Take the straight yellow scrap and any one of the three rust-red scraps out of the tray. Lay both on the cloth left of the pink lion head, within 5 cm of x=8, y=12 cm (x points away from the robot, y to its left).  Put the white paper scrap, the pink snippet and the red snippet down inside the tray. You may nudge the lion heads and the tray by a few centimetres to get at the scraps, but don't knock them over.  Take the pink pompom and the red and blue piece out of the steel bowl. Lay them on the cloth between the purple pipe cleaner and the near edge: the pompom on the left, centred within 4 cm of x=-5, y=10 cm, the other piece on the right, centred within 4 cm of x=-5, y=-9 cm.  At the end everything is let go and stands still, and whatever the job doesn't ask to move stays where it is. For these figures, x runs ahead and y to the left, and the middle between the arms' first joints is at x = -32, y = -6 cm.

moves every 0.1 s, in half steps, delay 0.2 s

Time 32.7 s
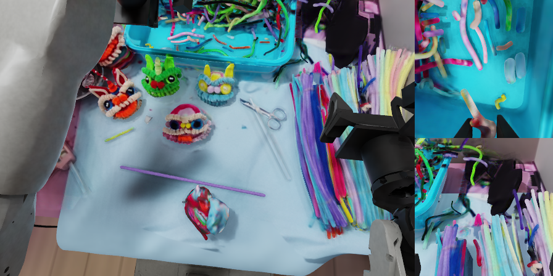C571 R558588295509536593600501490089e536576137 L466605351511595529486530406017e430577232

L500574518
L505550514
L509532511
L507510509
L506504503
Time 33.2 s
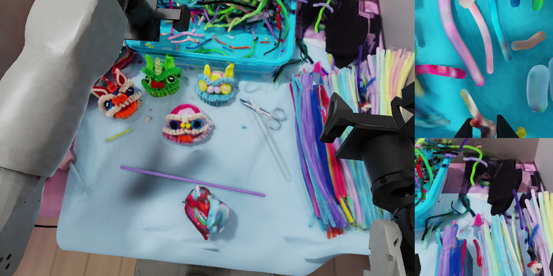C571 R558588295509536593600501490089e536576137 L463622355510596528486529405017e430576235

L506498501
L506498501
L506498499
L506498499
L504498502
hold
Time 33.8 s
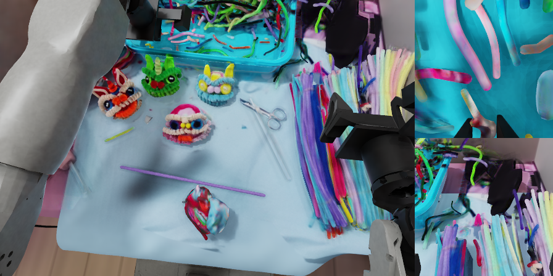C571 R558588295509536593600501490089e536576137 L464622356510596527485529405017e431575236

hold
hold
hold
L500500500500500500514
L500500500500500500508
hold
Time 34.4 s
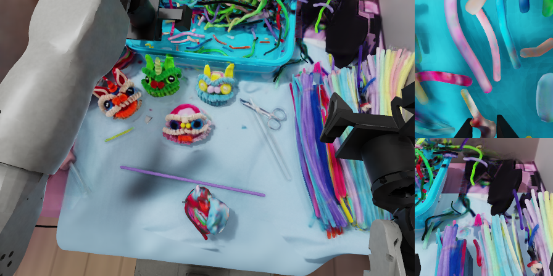C571 R558588295509536593600501490089e536576137 L464622356511596528485529405022e431575236

hold
hold
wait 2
L513474491496508502500
L524448480494516505500
L554436475495520508500
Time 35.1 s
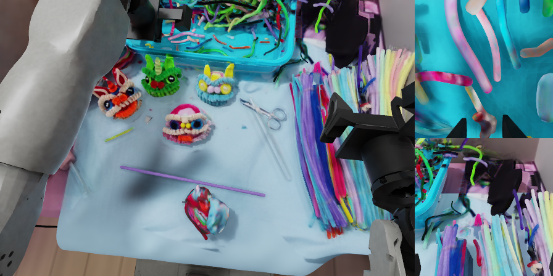C571 R558588295509536593600501490089e536576137 L465622355511596526483527405025e432575236

L576440473493518511500
L594462474491520509500
L611476480493522507500
L602488491496520504500
L590496498498518502500
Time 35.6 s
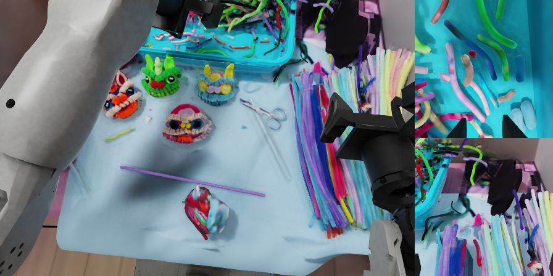C571 R558588295509536593600501490089e536576137 L485610348508598517464519409025e437573240

L563512513496516502500
L544522524496514502500e514472543
L516520527498508502500e495476539
L487514531500504504500
L478508522
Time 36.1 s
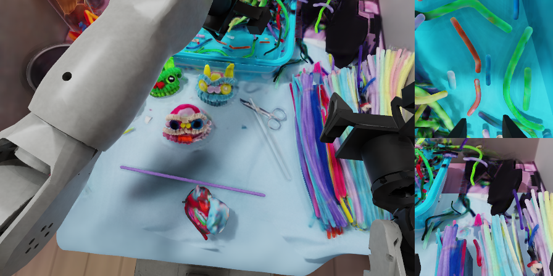C571 R558588295509536593600501490089e536576137 L504613349509599513450516415025e445568246

L485508507
L494506499
L496504498
L496502498
L496504498
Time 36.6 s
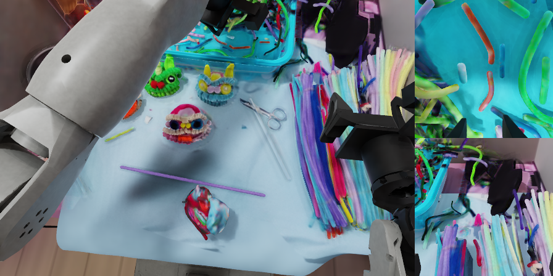C571 R558588295509536593600501490089e536576137 L501614352508599514450516415025e445566250

L494504499
L496502500
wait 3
L504518500
L508536499
L506542497
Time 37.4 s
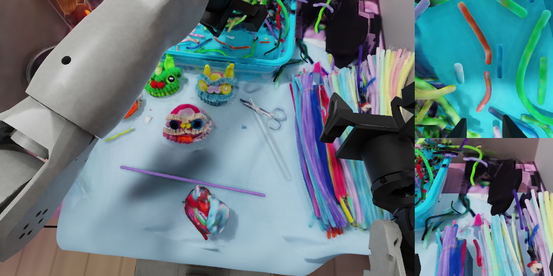C571 R558588295509536593600501490089e536576137 L501615352508599514450516415025e445567249

L504536496
L508528497
L508524499e495496508
L508514499e491496509
L504504500
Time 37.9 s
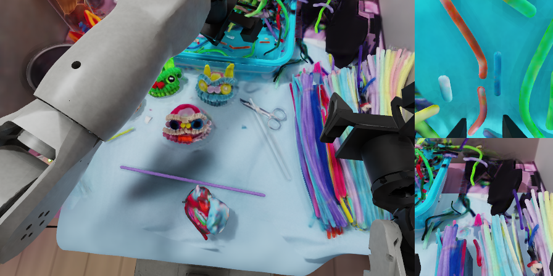C571 R558588295509536593600501490089e536576137 L501624352507599514450515415025e445567249

L498502502
L496502500
hold
hold
L498504500500498498495
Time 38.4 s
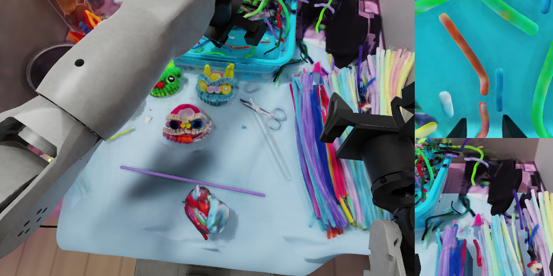C571 R558588295509536593600501490089e536576137 L502624352507599514449516415025e445566250

L498504500500500498495
L498504500498500500494
L500502500500500500494
L500502500500500500494
L502502500500500500495
L502502500500500500495
